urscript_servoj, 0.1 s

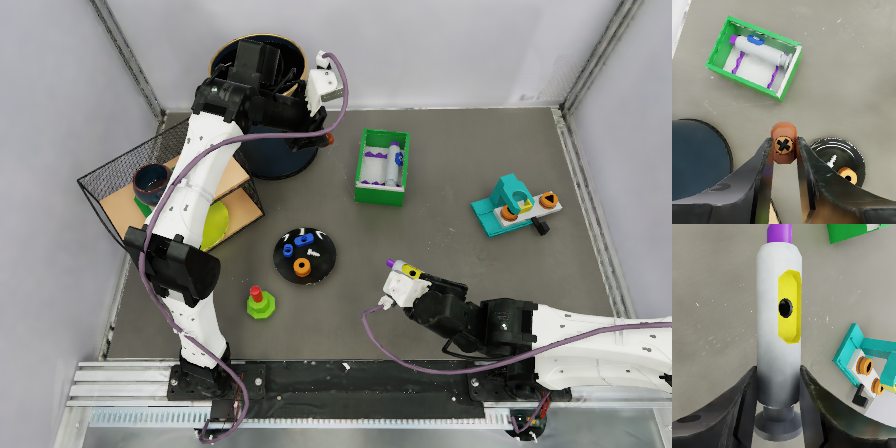R joints 75 51 31 -30 40 -14, 162 -134 127, 73 32 -60, 68 -39 62, 32. L joints -20 107 122 -64 40 41, 394 78 316, 27 -77 -57, -96 -28 -8, 20. Camera -157 31 965, 48 3 -87, 1 -100 -3
servoj([1.3165, 0.8982, 0.5468, -0.5264, 0.6956, -0.2436]) # right
rq_move(162) # right
servoj([-0.3440, 1.8639, 2.1355, -1.1087, 0.6957, 0.7145]) # left
rq_move(198) # left

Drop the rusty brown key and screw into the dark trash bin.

rq_move(255) # right
servoj([-0.2743, 1.8765, 2.1927, -1.0410, 0.6410, 0.6020]) # left
rq_move(255) # left
